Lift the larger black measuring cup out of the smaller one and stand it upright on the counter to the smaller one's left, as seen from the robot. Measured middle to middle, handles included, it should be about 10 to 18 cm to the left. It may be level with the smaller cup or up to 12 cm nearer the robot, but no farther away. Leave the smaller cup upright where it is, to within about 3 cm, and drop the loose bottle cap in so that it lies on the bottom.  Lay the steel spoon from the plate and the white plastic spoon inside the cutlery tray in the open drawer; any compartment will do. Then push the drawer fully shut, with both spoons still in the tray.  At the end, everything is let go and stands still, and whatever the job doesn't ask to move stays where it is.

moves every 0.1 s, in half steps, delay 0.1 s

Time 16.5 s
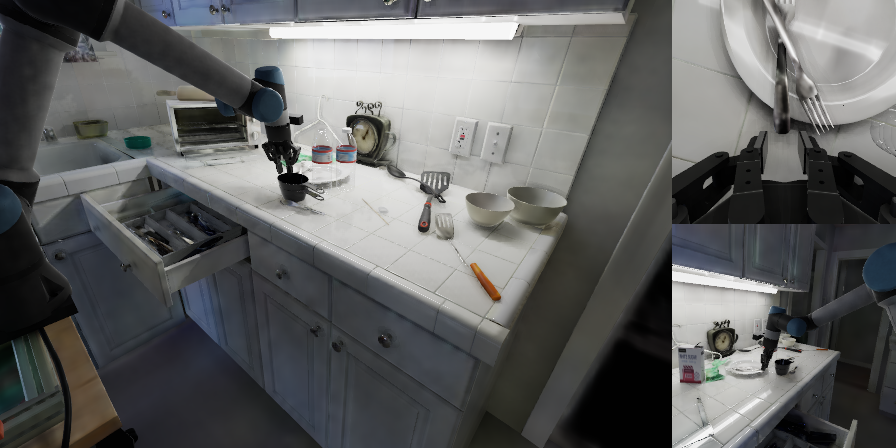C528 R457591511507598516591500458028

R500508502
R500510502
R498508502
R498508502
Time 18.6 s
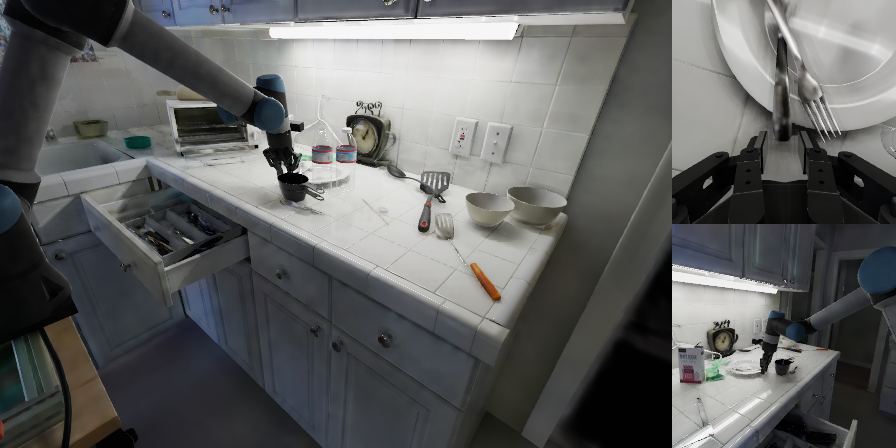C528 R457596512507599516591500458028

R500498502500498500472
R500498502500498500474
R500500500500500500484
R502500500500500500484
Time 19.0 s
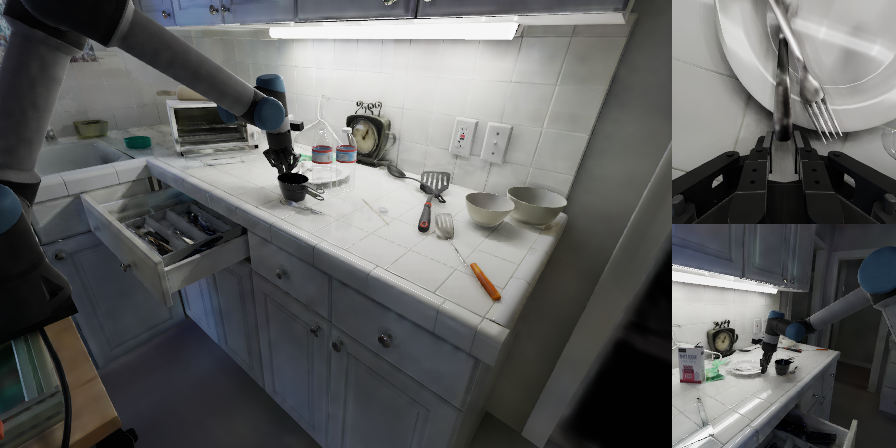C528 R458596512507599516591500459016

R502500500500500500484
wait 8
R496500501
R492498501
R490498504
R490496504
R490496504
R490496502
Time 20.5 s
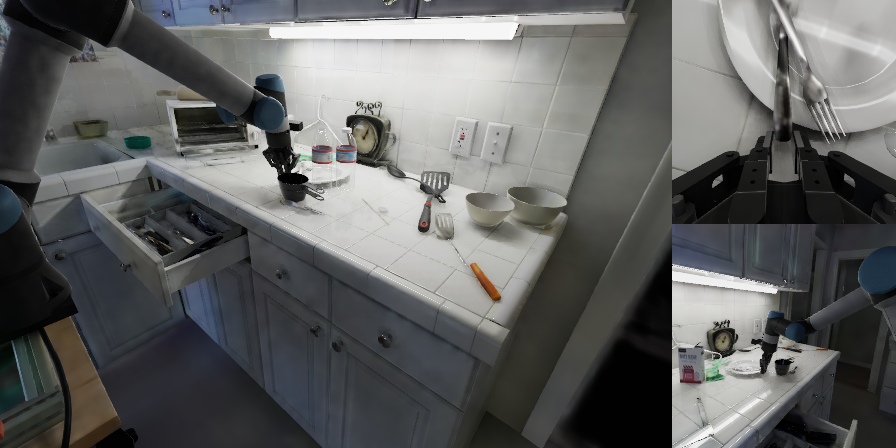C528 R456596512507599516591500459016

R490496502
R490496502
R490496504
R490496504
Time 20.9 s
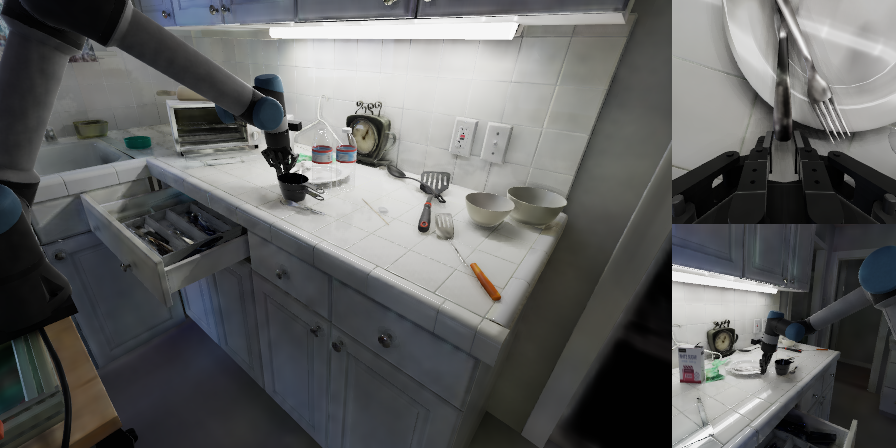C528 R455596513507599515591500459016

R490494502
R492494501
R492494501
R490496504
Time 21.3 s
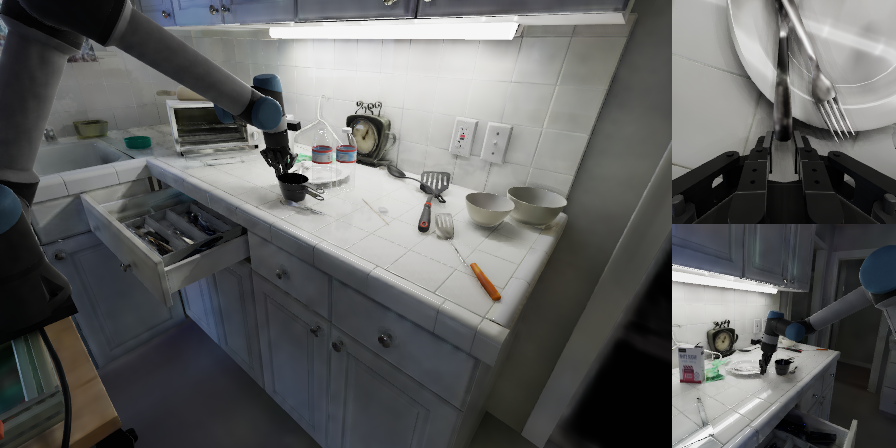C528 R455596513507599515591500459016

R490496504
R490496504
R494494501
R494494501
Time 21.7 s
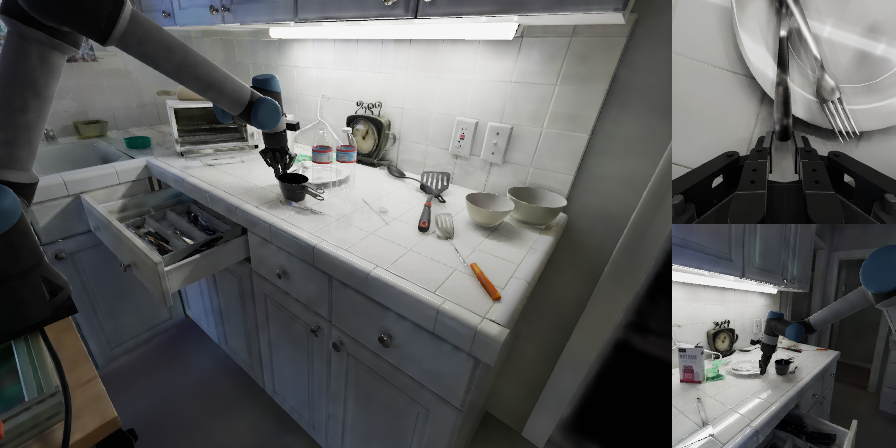C528 R454596513507599515591500459016

R496494501
R496496501
R498496500
hold
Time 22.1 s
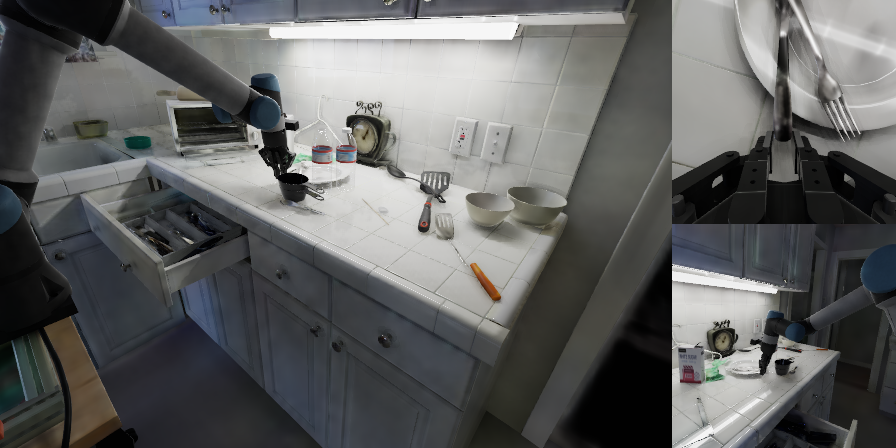C528 R453595513507599516591500459016

hold
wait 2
R498500500500510500490
R494502503500520500490
R494502503500518500490
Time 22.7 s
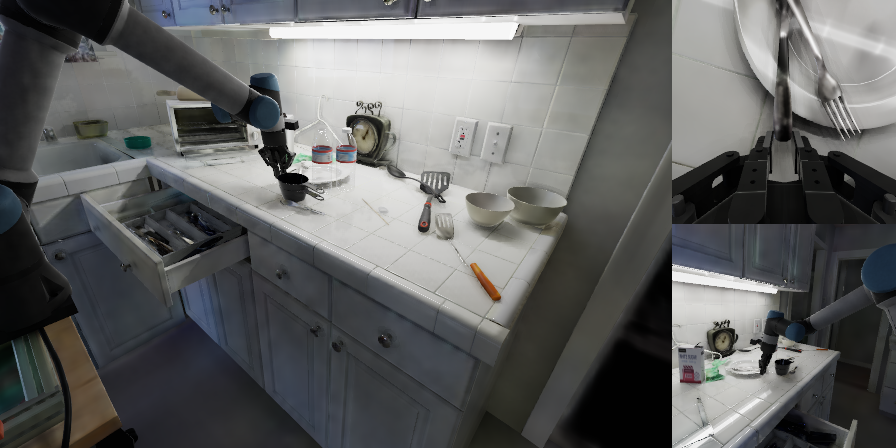C528 R453595514508599515589500454016

R498502502500508500490
R500500500500500500514
R500500500500500500510
R500500500500500500510
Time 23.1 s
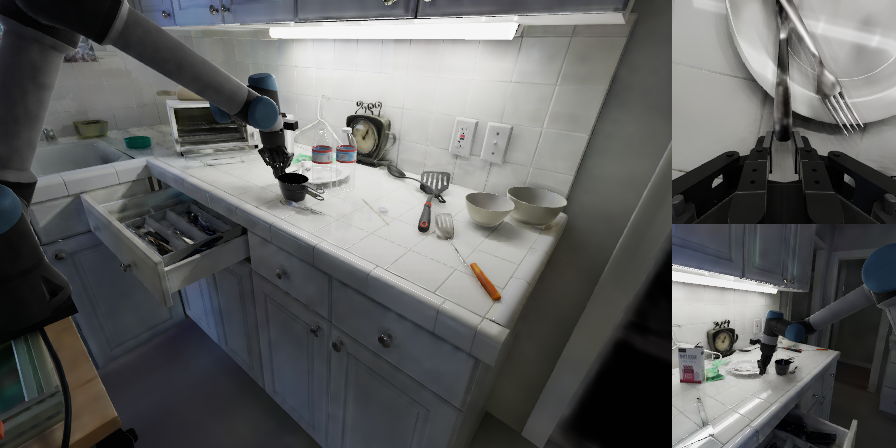C528 R452595514508599515587500451024

hold
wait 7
R500490498
R499478496
R499468494
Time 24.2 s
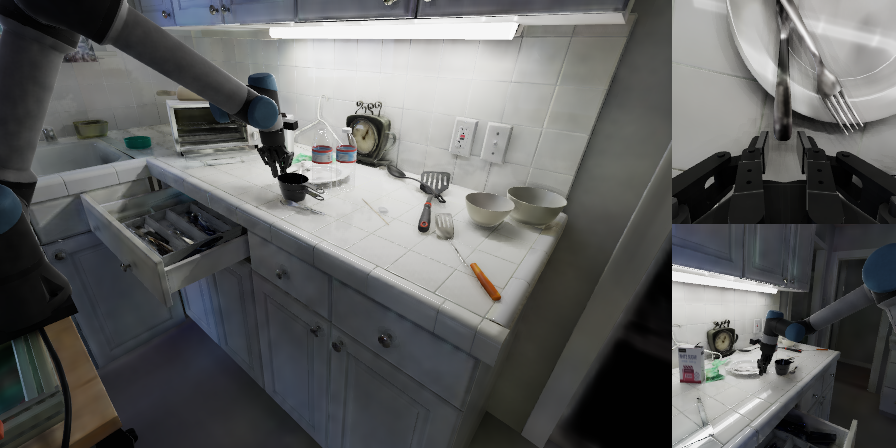C528 R452594513508599515587500451026

R499464494
R499462496
R502474498
R504484499
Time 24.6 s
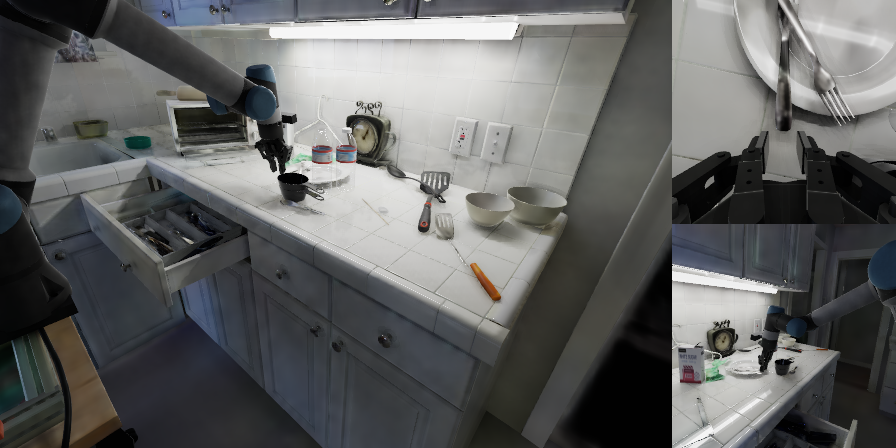C528 R451589513508599515587500451026

R502494500
R502494500
R502496500
R502496500
R502496500
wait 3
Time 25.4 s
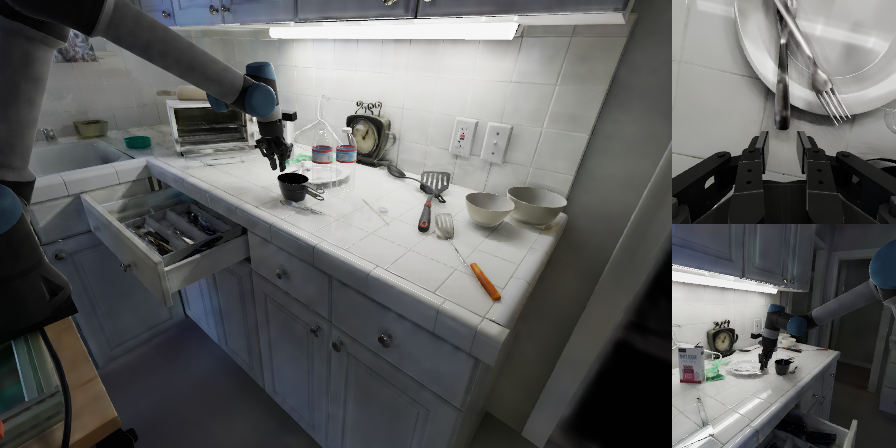C528 R452588513508599515587500451026

hold
R524474474500496500500
R572418412498490498500
R608368353498484498500
R595376358498486498500
R547434421500492498500
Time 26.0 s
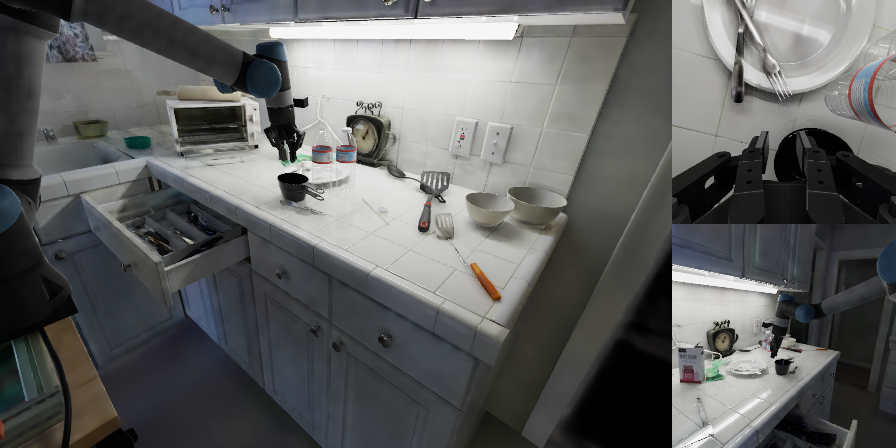C528 R467570492508599514590499457026

R511484480
hold
hold
hold
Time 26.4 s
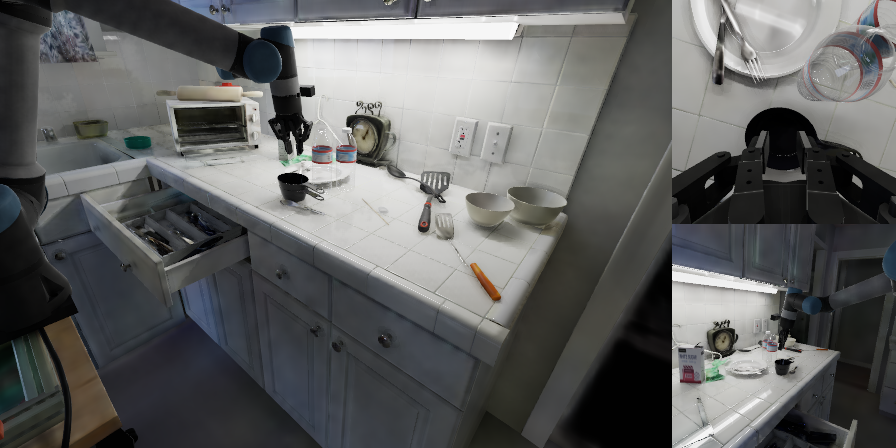C528 R468567490509599514591498458026

R500502500498498500500
R502504498498492500500
R505508493496484499500
R508512490496476499500
R514516485494468499500
R517518483492462499500
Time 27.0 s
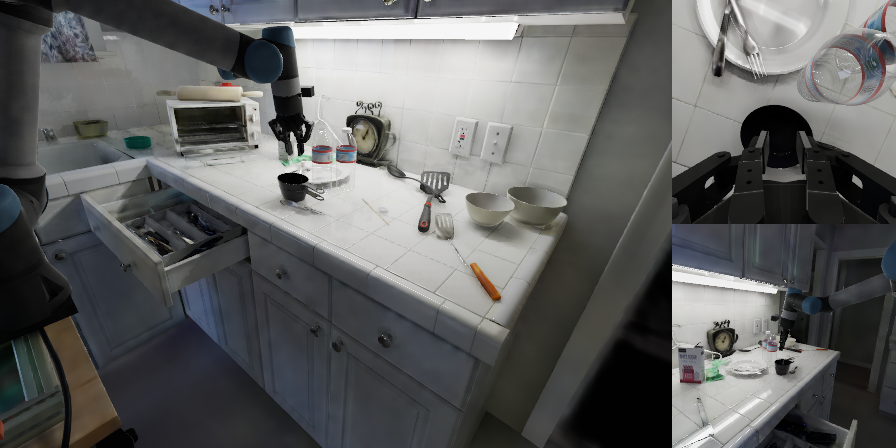C528 R469568488508599513596496471026

R519520478489456498500
R521522478489452498500
R522522476490448500500
R524524475490446500500
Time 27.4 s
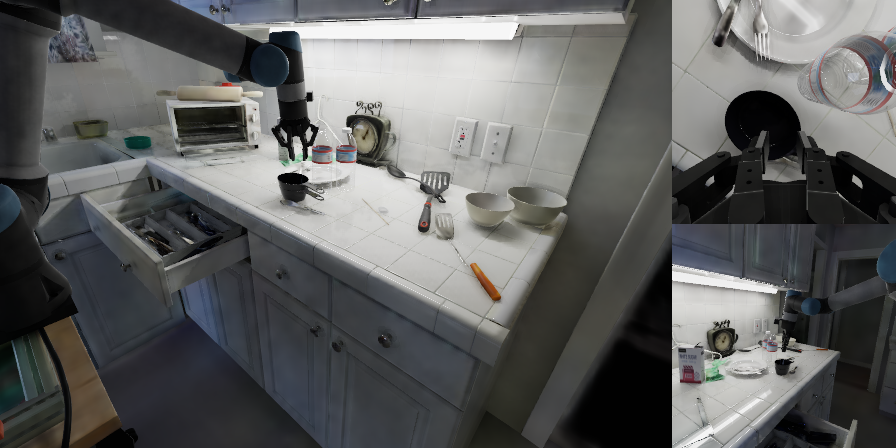C528 R473571485506599509600494501026

R524524474490444500500
R523524472492444499500
R522522472492444501500
R522522474492446503500
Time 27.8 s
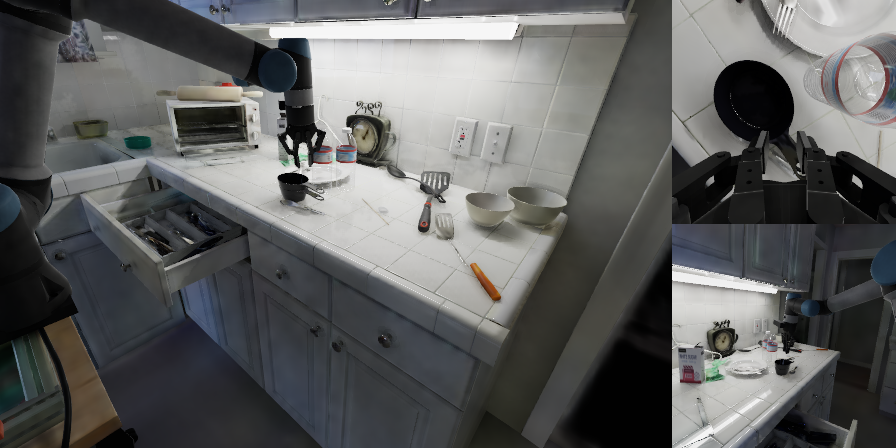C528 R477575480504600505593494536026

R520522476492448503500
R520522476492452503500
R516520477494458503500
R515516479494464503500
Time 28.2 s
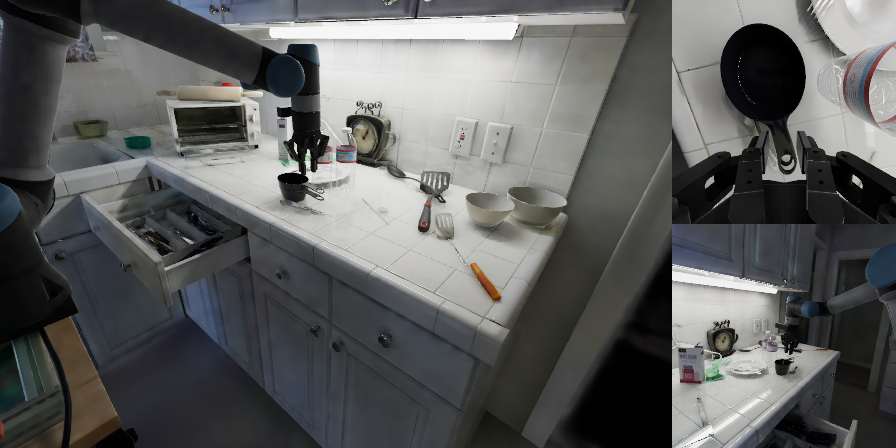C528 R480578476501600502578498563026

R511514484496470503500
R510512488496476501500
R507510493498486500500
R505506495
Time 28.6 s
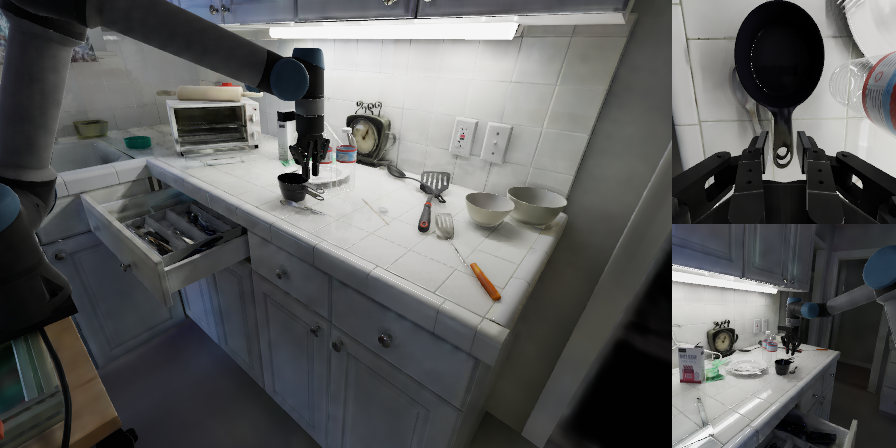C528 R481579474501600500566500575026

R502506498
R502506498
R502506498
R502504498
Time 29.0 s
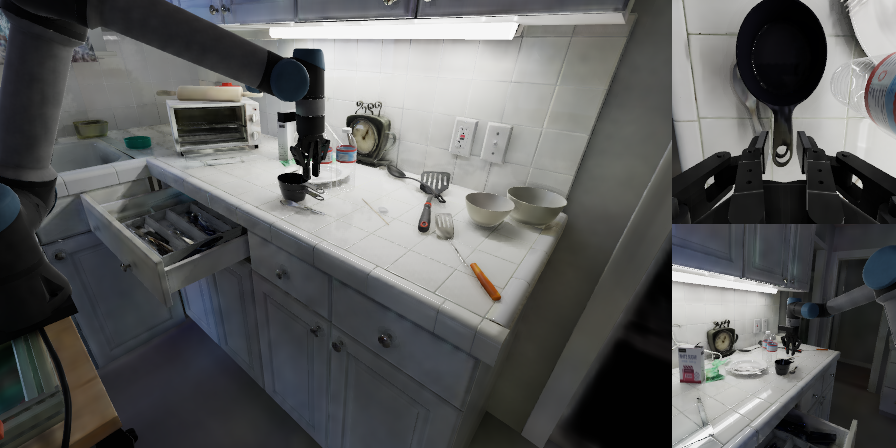C528 R482580473500600500566500575026

hold
hold
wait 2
R498512502500498500514
R499524504500494500514
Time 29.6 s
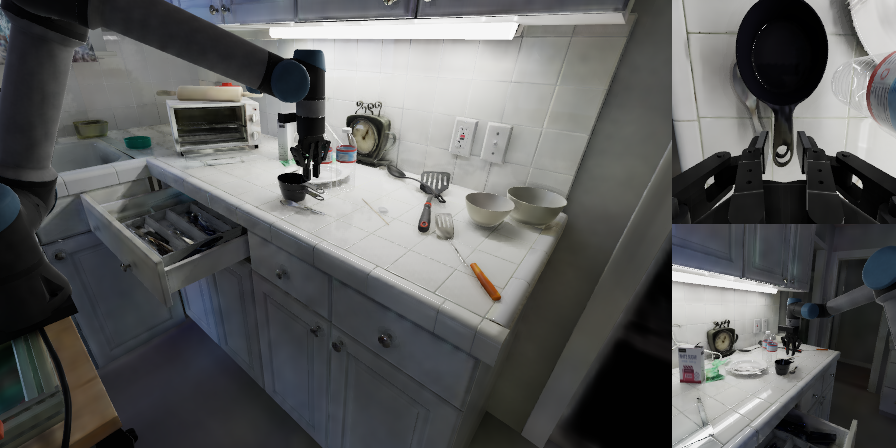C528 R482580473500600500566500575027

R499524504500494502513
R498524502
R496526503
R496532501
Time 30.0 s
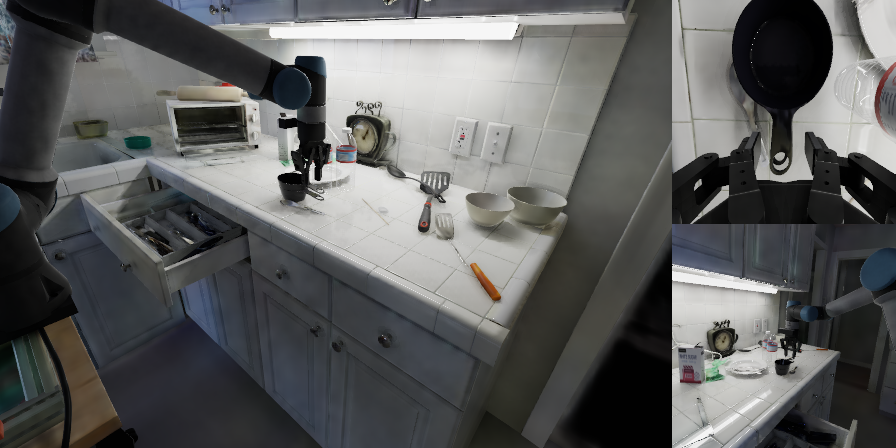C528 R482585474500600500564500577040

R498524500
R498518500
R498512500
R496508501500500500460
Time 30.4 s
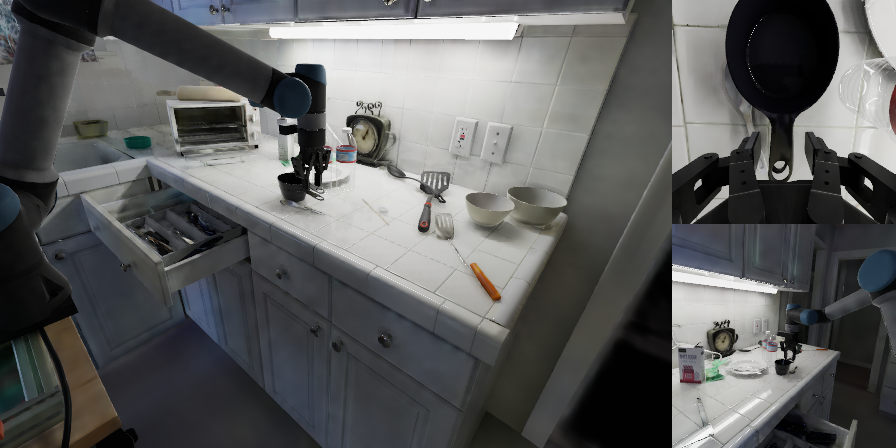C528 R482588474500600500564500577040

R496504501500500500460
R498502500500500500462
R498502500500500500478
R498502500500500500481
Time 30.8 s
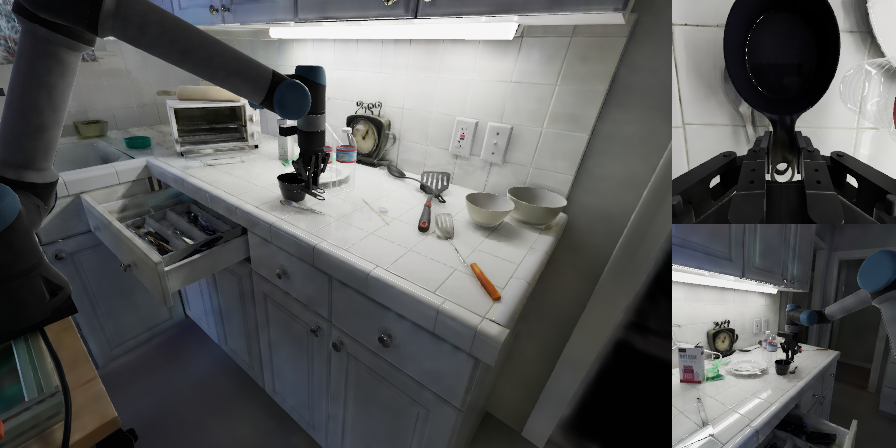C528 R482589474500600500564500577019

R498500500500500500481
R498500500500500500481
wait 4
R498488500
R498476500
R500466500
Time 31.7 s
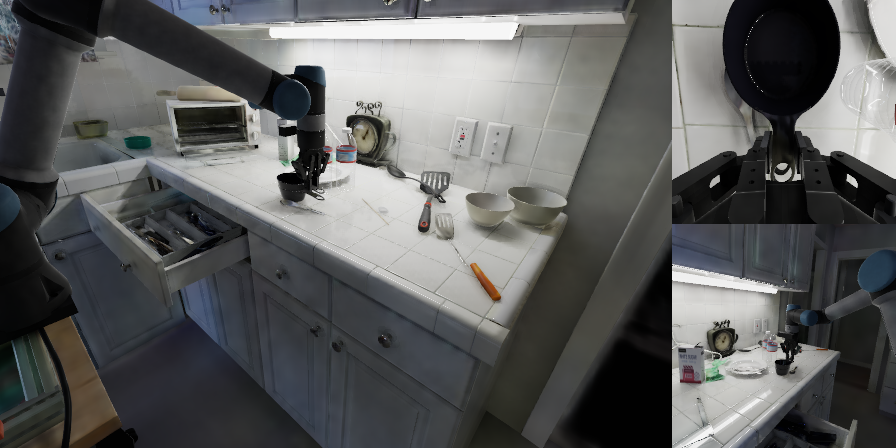C528 R481588474499600500564501577019

R502462502
R502460502
R504458501
R504458501
